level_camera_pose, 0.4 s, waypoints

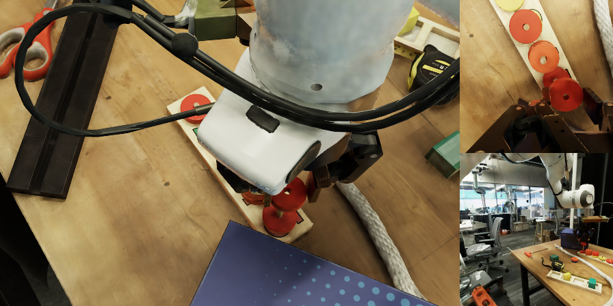R 58 490 219, 0 100 0, 100 0 10, 36. Camera 571, 0 88 47, 100 0 0
R515623305500600500600500510036

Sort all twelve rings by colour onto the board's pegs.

R514623304500600500600500510000
